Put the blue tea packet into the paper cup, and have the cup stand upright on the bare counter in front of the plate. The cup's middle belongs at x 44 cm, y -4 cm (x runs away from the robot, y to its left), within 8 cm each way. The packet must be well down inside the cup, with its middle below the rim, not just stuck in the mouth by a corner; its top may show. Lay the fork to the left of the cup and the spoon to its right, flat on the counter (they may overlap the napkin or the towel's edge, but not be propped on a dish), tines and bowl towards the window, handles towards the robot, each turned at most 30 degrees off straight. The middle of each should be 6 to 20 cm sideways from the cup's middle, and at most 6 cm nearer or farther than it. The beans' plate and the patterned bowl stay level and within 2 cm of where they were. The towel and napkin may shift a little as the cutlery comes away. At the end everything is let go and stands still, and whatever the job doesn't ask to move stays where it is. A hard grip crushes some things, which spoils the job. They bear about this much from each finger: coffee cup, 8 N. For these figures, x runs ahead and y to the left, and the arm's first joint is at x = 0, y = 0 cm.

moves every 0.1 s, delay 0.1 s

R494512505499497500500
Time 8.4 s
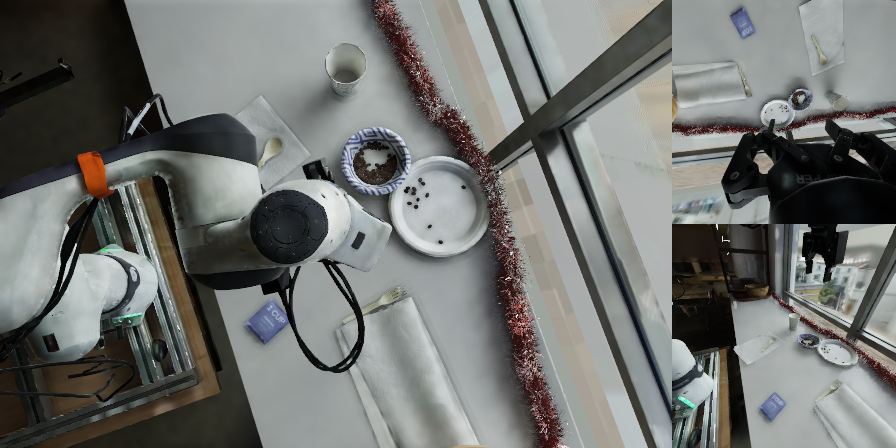C584 R503717280514597518468487594088e376650243

R487525511498494501500
R484530513498493500500
R482535516497491500460
R480537515497490499460
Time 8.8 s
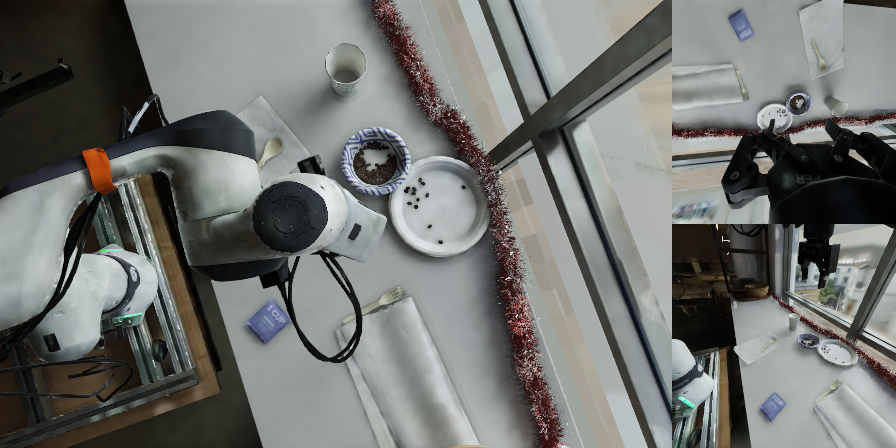C584 R500722282511598517465488593088e376650243

R478538515497490499460
R483528510497492498460
R482527510497492498461
R481528510497491498470
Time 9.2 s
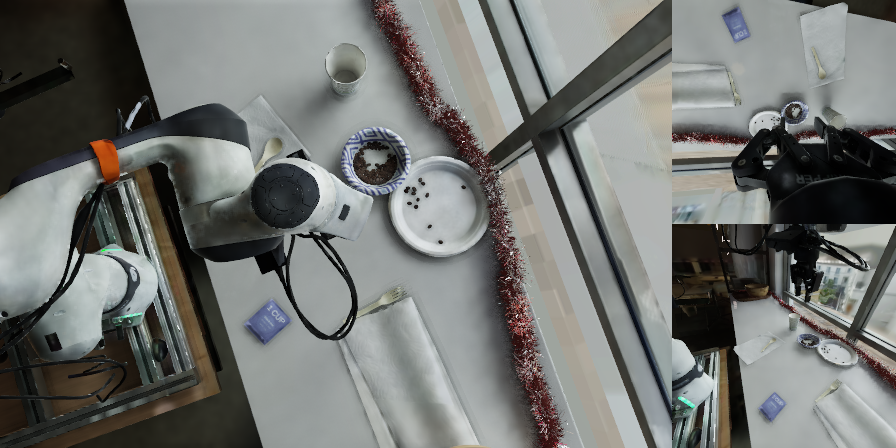C584 R495735288508599515458489590050e376650243

R479533512497489498480
R483526508497491498489
R482528509497491498500
R482529510497491498500
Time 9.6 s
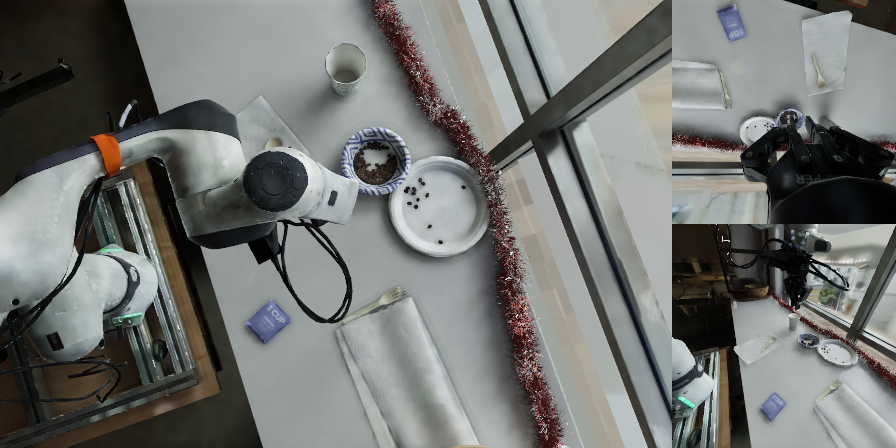C584 R489744292506599514451491587025e376650243

R480534512497489498500
R485527509497491498500
R485529509497491498500
R486531511497491498500
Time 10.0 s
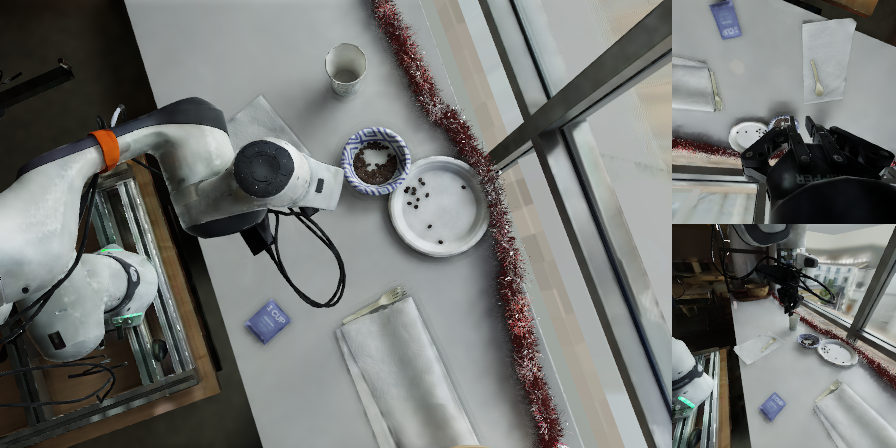C584 R483753296504599512445492583025e377650243

R483536513496490499500
R487529510497491499500
R487531511497491499500
R487532512497490499500
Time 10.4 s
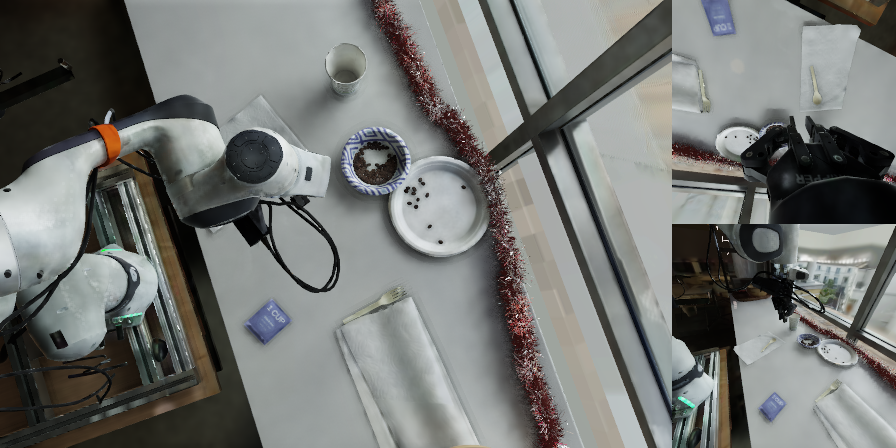C584 R478763300503599510439494579025e379650245

R485537514496489499500
R488529511497491499500
R487531511497491499500
R487532512497491499500
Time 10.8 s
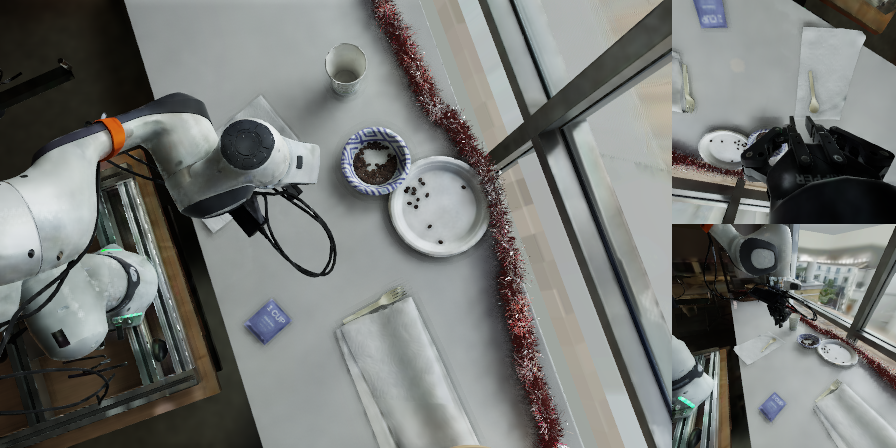C584 R474772303502600508433495574025e382649247

R484537514497489499500
R488529511497491499500
R487531512497491499500
R487533513497491499500
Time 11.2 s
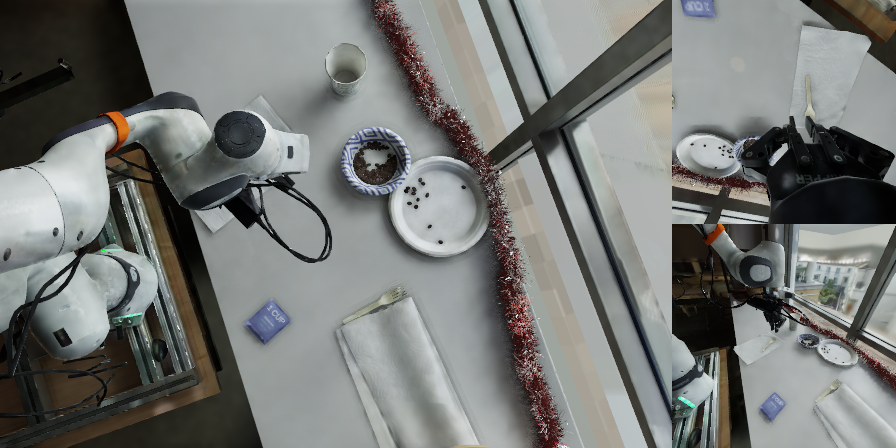C584 R468782308501600505427497569025e387649251

R486535514497490500500
R488530512497492500500
R490527511498492500500
R493523510498493499500
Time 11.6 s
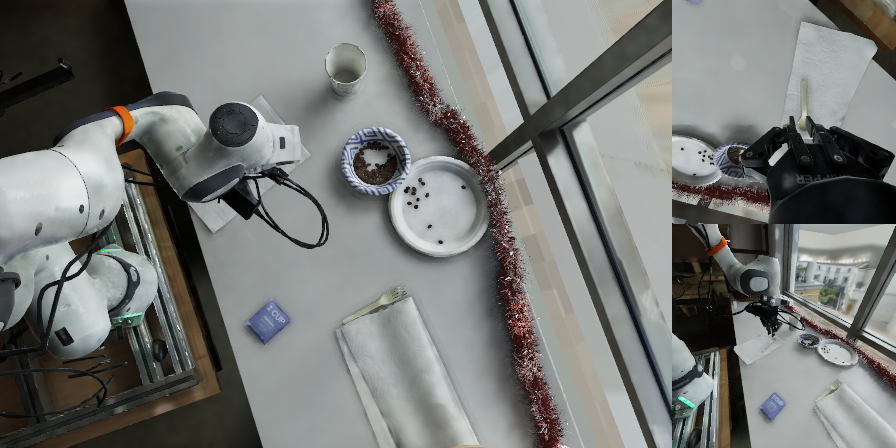C584 R464790311500600503423498563025e393649255

R493521509498494499500
R494518508499495499500
R495515507499496499500
R496512506499497499500
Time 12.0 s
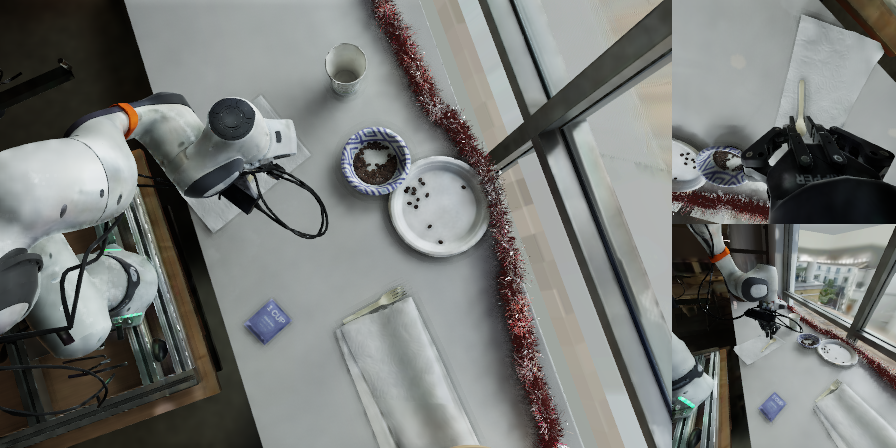C584 R461798314499600501419498558025e398650259

R497510505
R497509505499498499500
R497508506
R497508506499498499500
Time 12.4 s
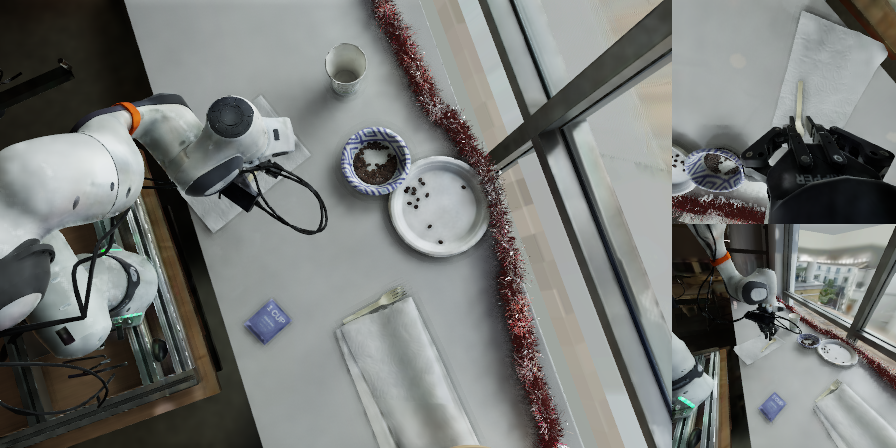C584 R459801315498600500417498556025e401651261

R499506505
R500503504
R502501504
R502500504
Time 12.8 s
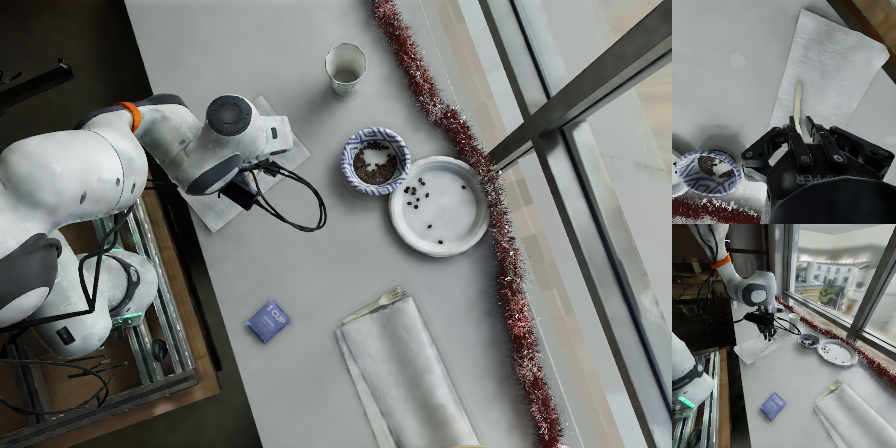C584 R458803315498600500416498554025e402652263

R503499504
R502499504
R502500503
R502500502
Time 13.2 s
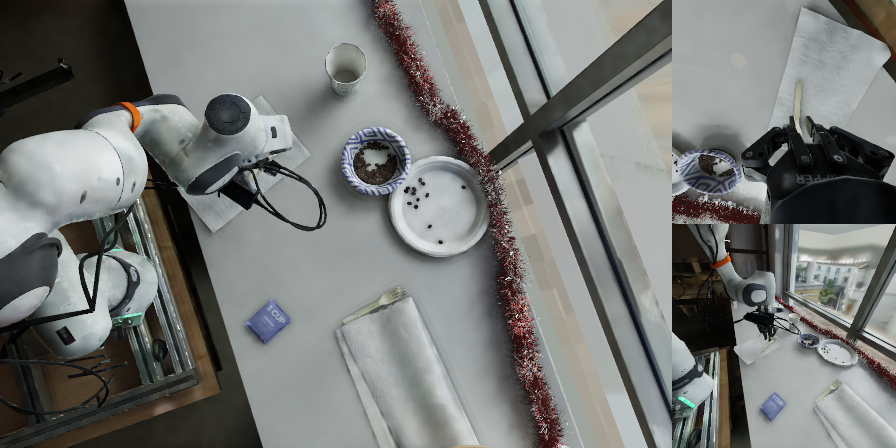C584 R458803315499600500416499554025e402652263

hold
hold
hold
hold
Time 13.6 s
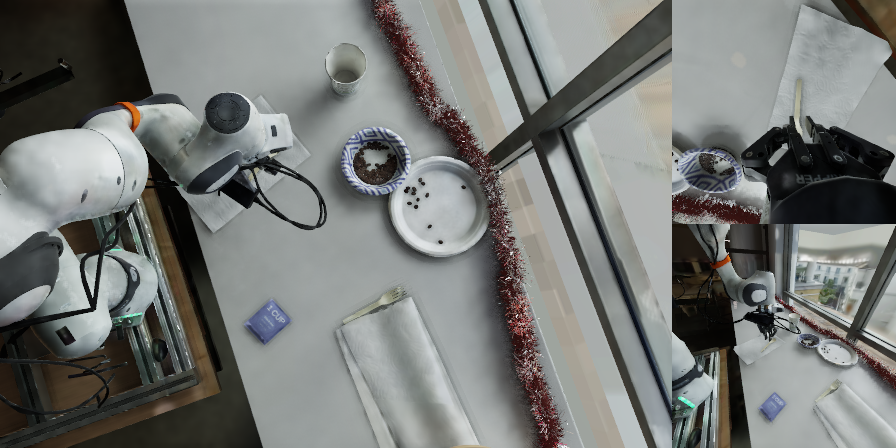C584 R458803316499600500416500555025e403652263

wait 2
R500508500500501500500
R500515501500502500500
R500522501
R500526500
R500524500
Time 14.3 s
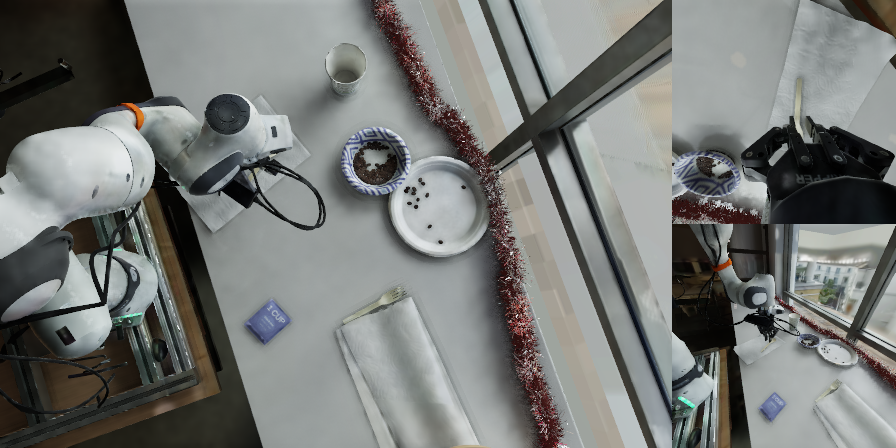C584 R458806316500600500417500556025e405653265

R502520499
R503514499
R504509498
R504505498
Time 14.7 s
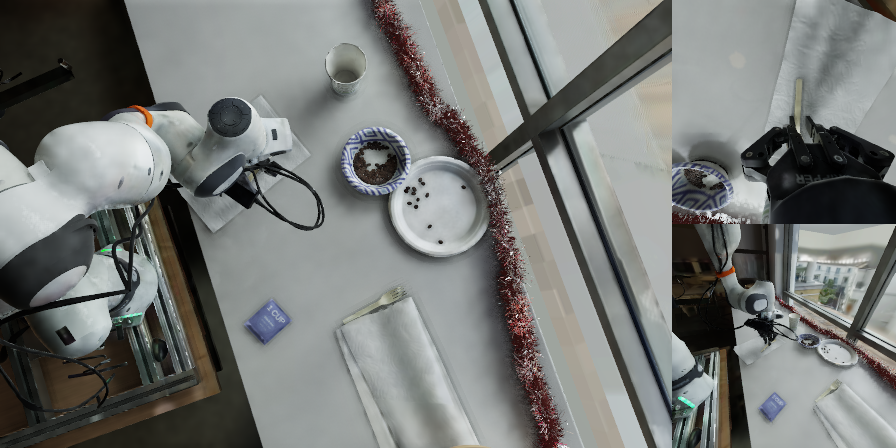C584 R458812317499600500417499556025e410655268

R504502498
R504500497
R503499497
R503500497
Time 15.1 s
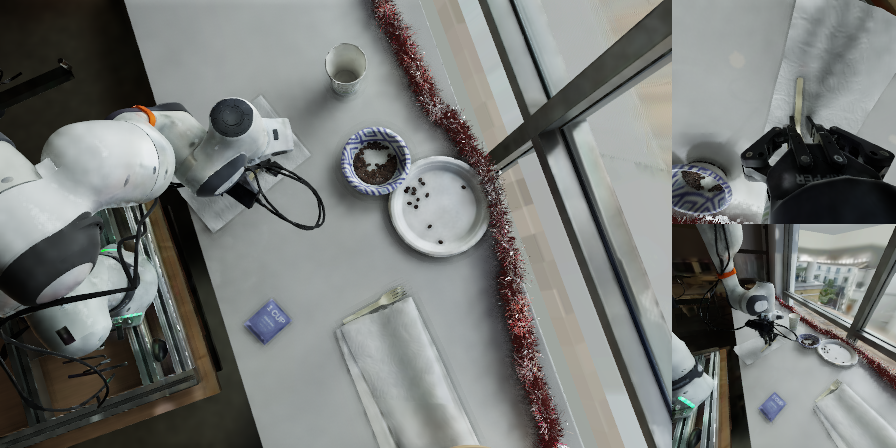C584 R458813317499600500417499556025e412656269

R502500497
R501500498500501499475
R500500499500501499475
R499500500500501500479
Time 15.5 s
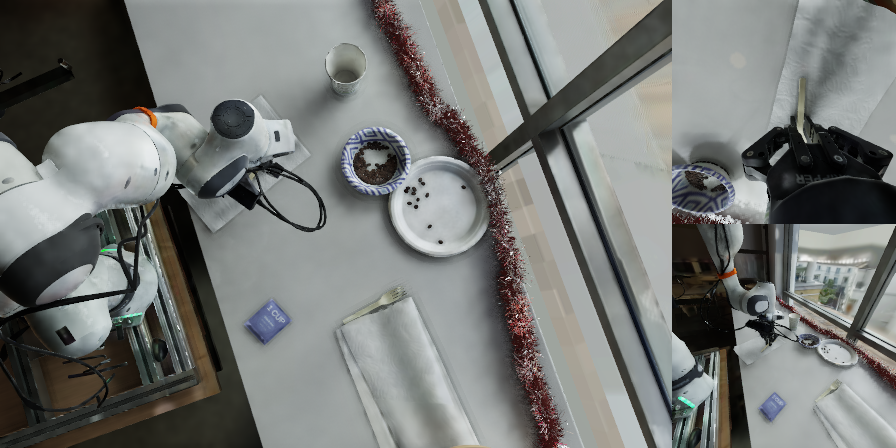C584 R459813317499600500417500556022e412656269

R498500500500500500489
R498500500500500500490
R498500500500500500490
hold
hold
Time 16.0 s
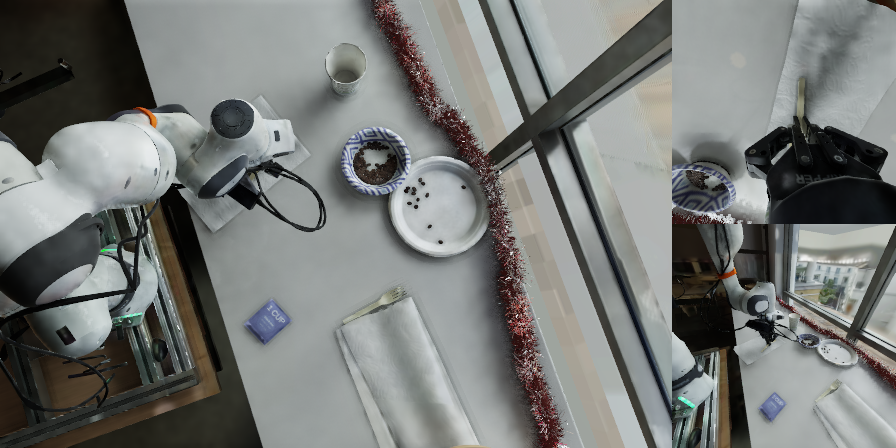C584 R459813317500600500417500556011e412656269

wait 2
R499477499
R499455499
R498456499
R496463498
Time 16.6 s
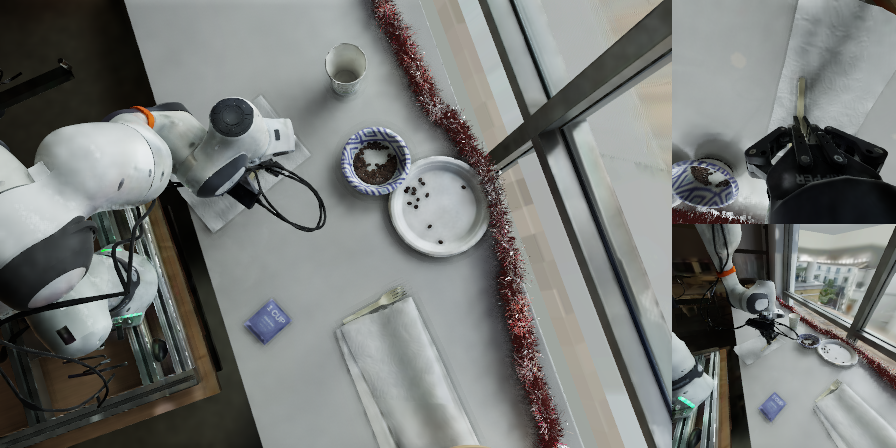C584 R460809317500600500418501558011e409654267

R494476498
R492488496500498502490
R492494497500498503490
R493495498500498503490
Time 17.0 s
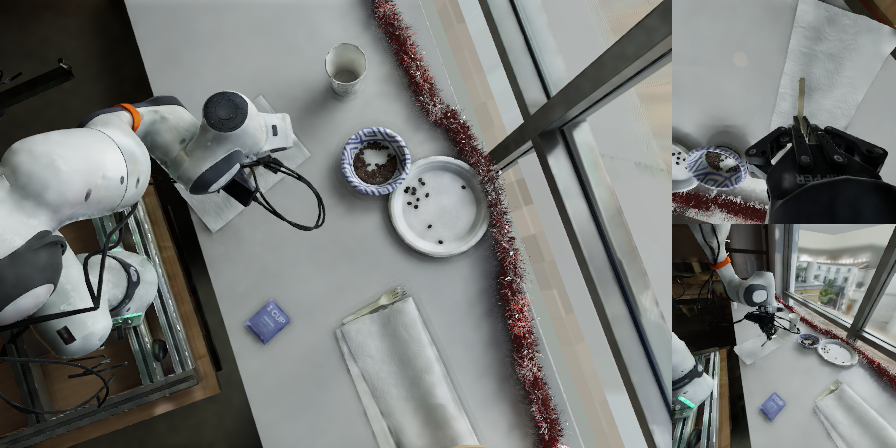C584 R460803317502600500419501558011e403652263

R496495499500498502490
R498495499
R500496499
R501498498
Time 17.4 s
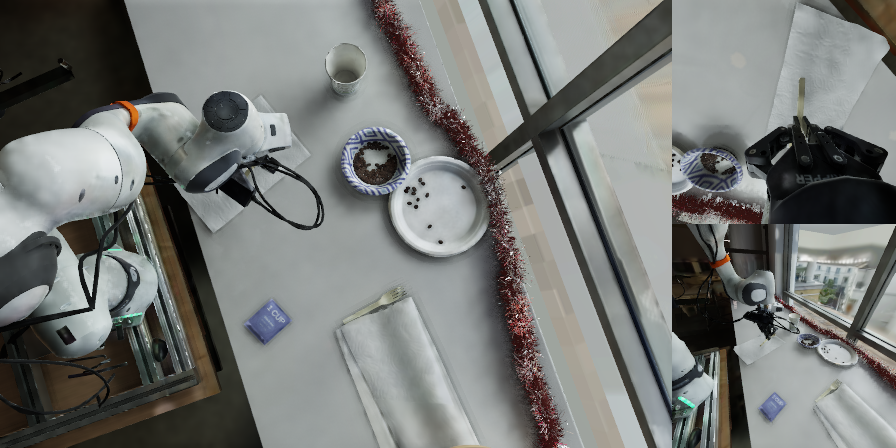C584 R458802317500600500418500557011e402652263

R501500498
R501501499
hold
hold
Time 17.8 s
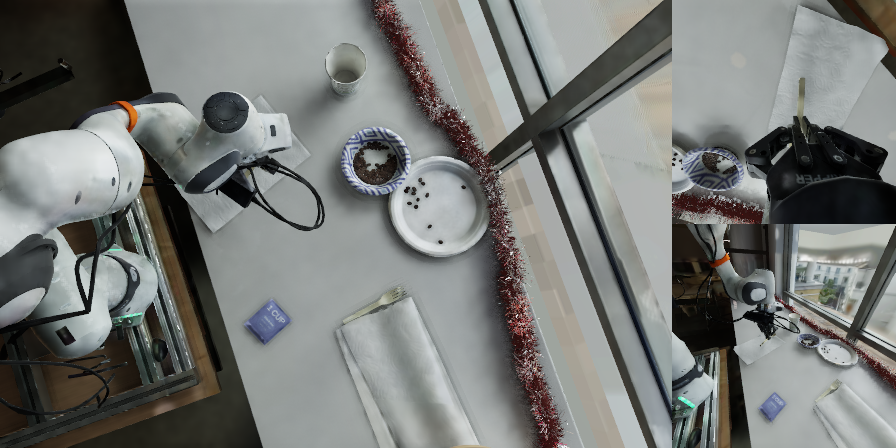C584 R458801316500600500417500556011e401651262

hold
R508501488500504500490
R516501475500507500490
R520501469500509500490
R524500463500510500490
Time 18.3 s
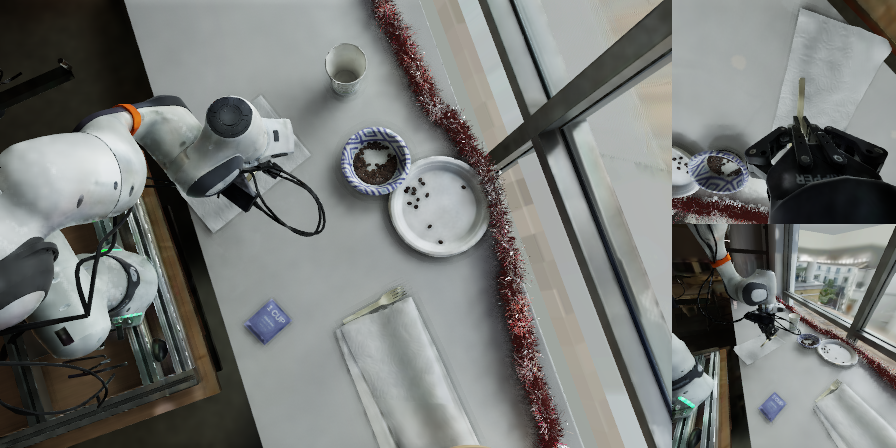C584 R460801313499600500420499560011e401651261

R525499461500511500490
R526499459500512499490
R520499468500509499490
R519499468500509499490
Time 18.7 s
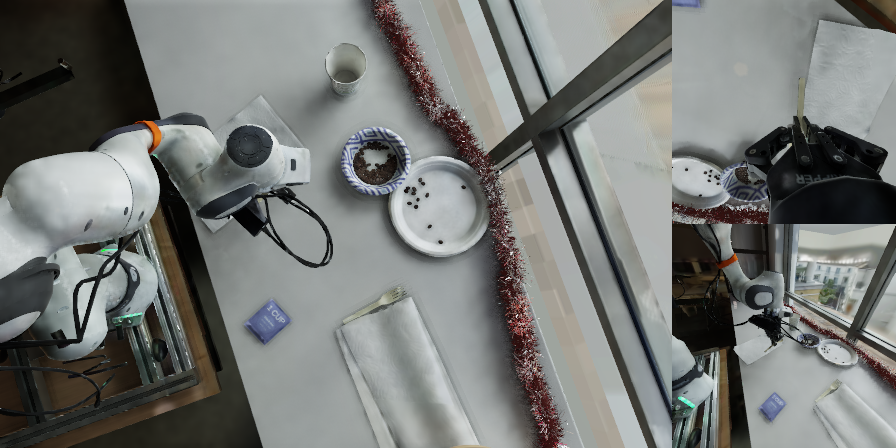C584 R467802303499600500426499567011e403651260

R521499466500509499490
R524499461500511499490
R521499467500508499490
R522499467500509499490
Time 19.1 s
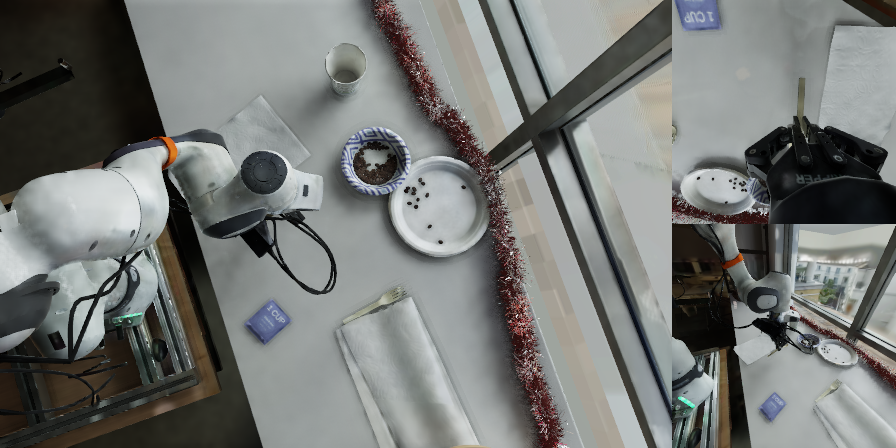C584 R474802291499600500435499576011e404651257

R524499467500509499490
R528499463500511499490
R525500469500509499490
R527501468500509500490
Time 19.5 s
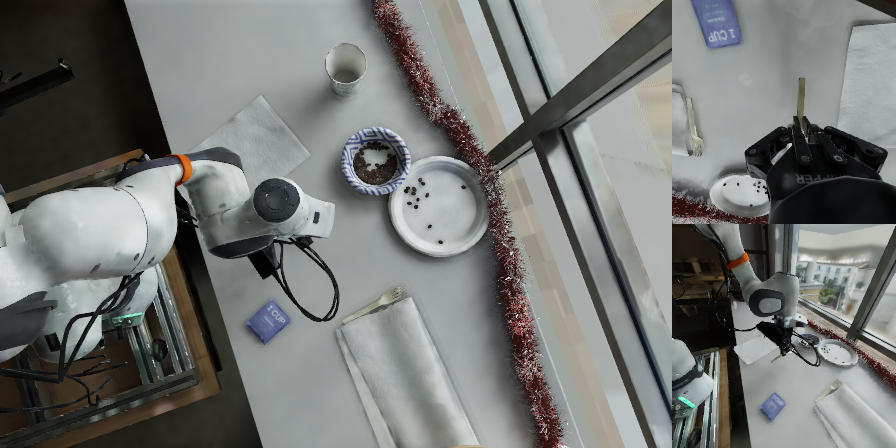C584 R478801283500600500441499581011e405651255

R527503466500509500490
R530504462499511501490
R526505468499509501490
R527507467499509501490
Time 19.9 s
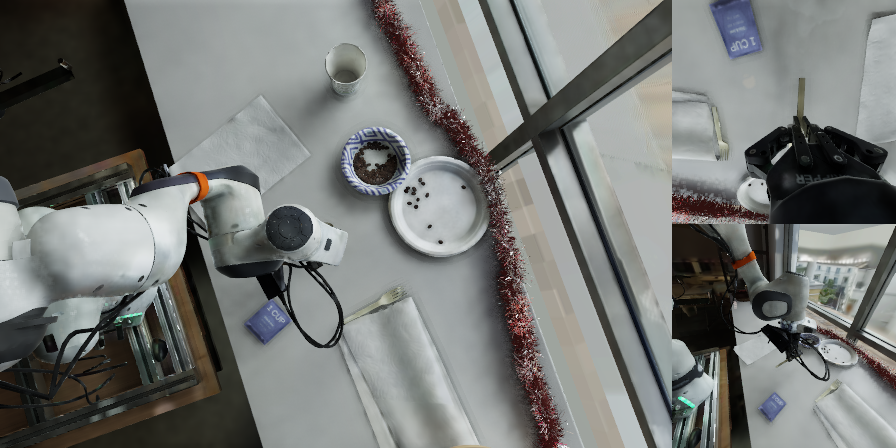C584 R485800271501600501451500587011e406652253

R528508466499510501490
R529509463499510502490
R526509467499509502490
R521517475499506502490
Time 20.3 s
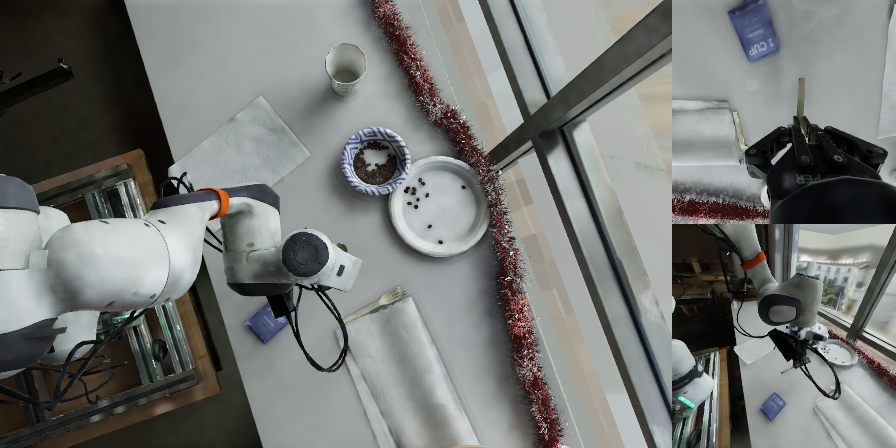C584 R492801261501600501460500592011e410653253

R517523483499504501490
R513526488
R513526490
R514524491
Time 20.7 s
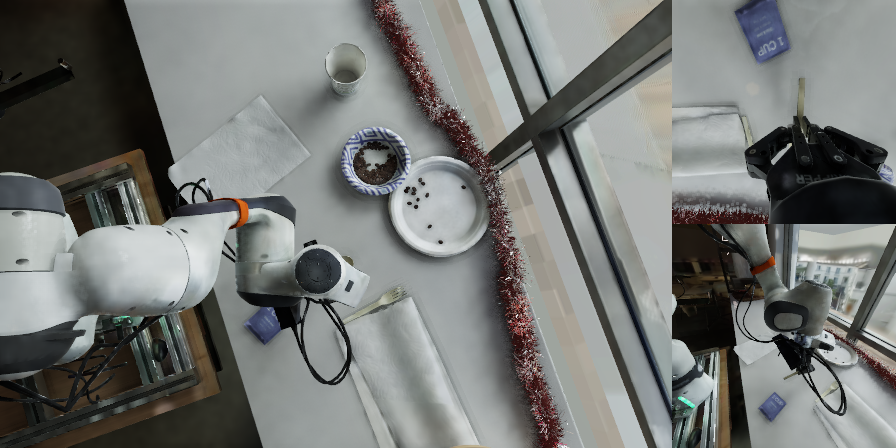C584 R494804257499600501464498593011e416654253

R515520491
R514518491499501498490
R514515492
R513515493
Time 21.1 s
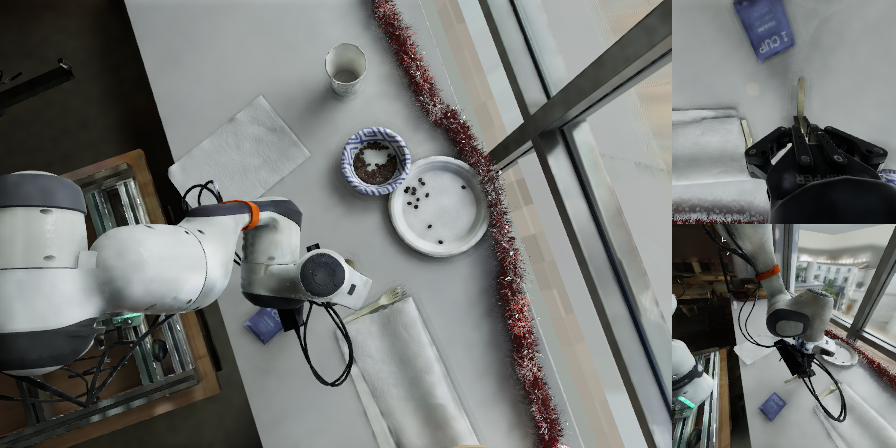C584 R495809255498600501465498594011e420656254

R513515493
R512513494
R512512495
R511510496
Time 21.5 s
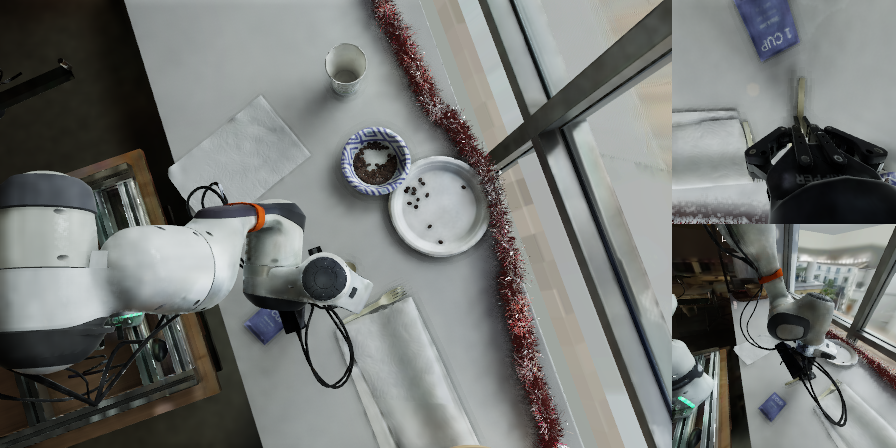C584 R495811254498600501465498594011e422657254

R511508497
R510507498499500498515
R510507498499500498515
R508507498499500499514
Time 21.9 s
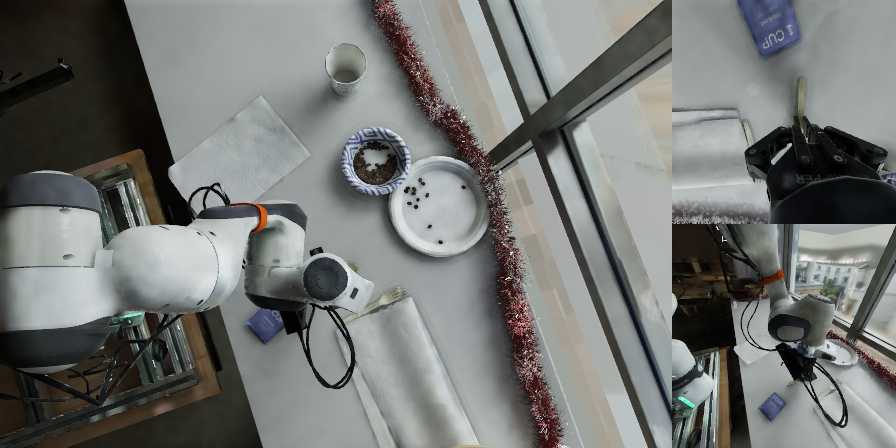C584 R496811254499600501465499594016e423658254

R506506498499500499505
R504503499
hold
hold
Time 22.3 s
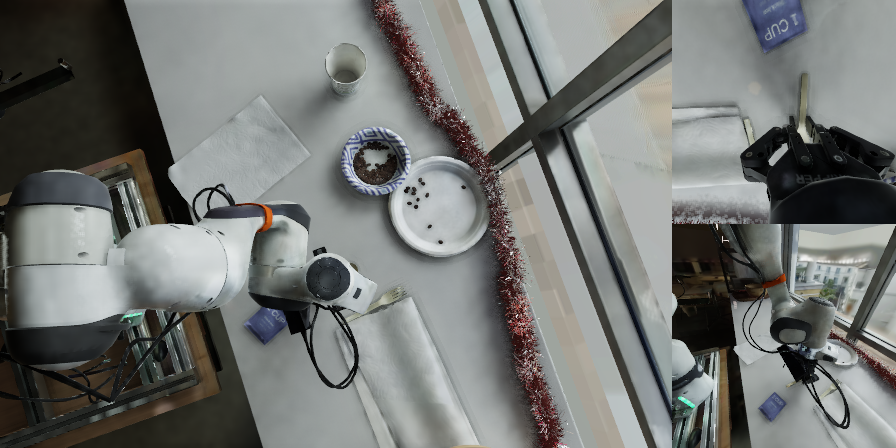C584 R498813253500600500465500594025e426659255

R499498500
R498498500
R498498500
R498498500
R498498500
R498498500
R498498500
R498498500
R498498500
R498498500
R498499500
R498499500
hold
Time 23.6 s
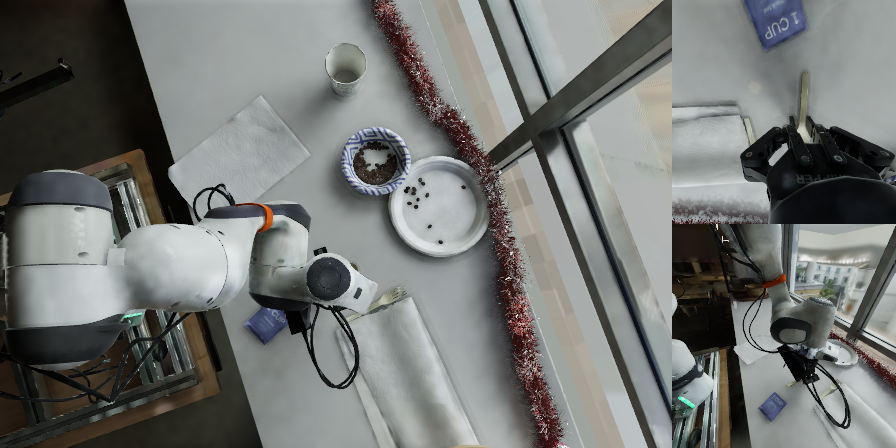C584 R498813253500600500465500594025e426659255

hold
hold
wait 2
R500487499500499501500
R501475499500498501500
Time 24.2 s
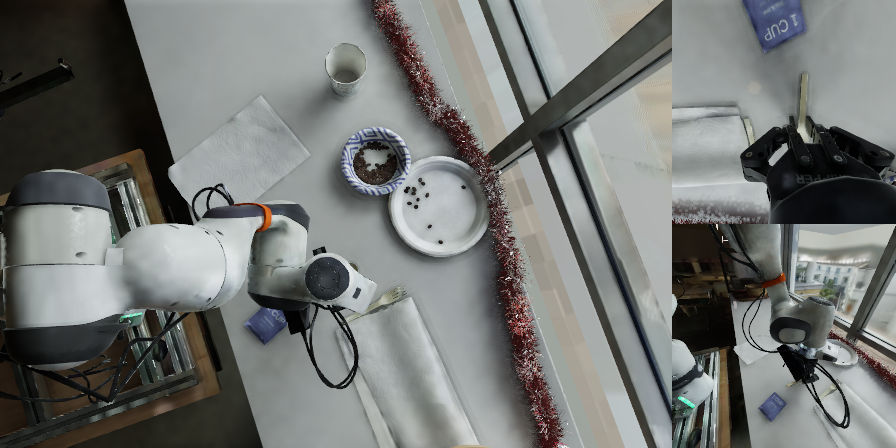C584 R498813253500600500465500594025e425659254

R512470492500497501500
R522470485500496501500
R524477484500496501500
R530489479500495502500
